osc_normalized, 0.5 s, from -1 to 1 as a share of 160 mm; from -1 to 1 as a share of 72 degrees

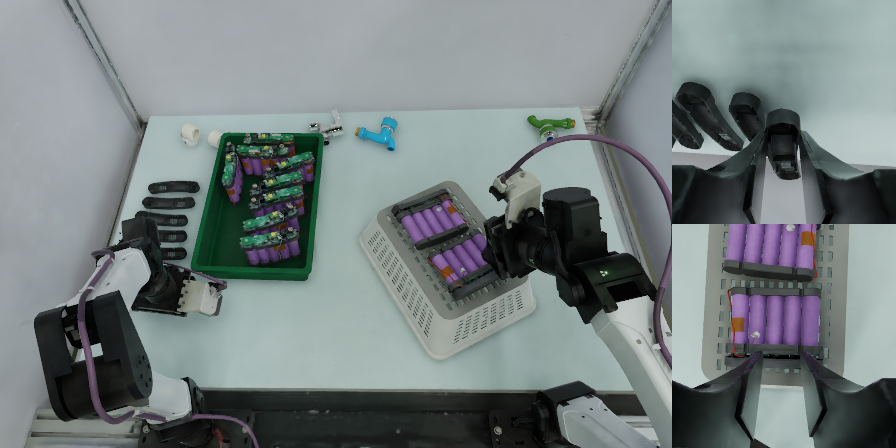R 249 -211 214, 67 39 -63, 50 -86 0, 31. L 237 420 44, 12 8 -99, -99 10 -12, 25. Camera -177 4 963, 54 6 -84, 2 -100 -6

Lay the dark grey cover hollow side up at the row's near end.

[0.000, 0.000, -0.005, 0.000, 0.002, 0.000, 0.31, 0.005, 0.002, 0.005, 0.000, 0.000, 0.000, 1.00]
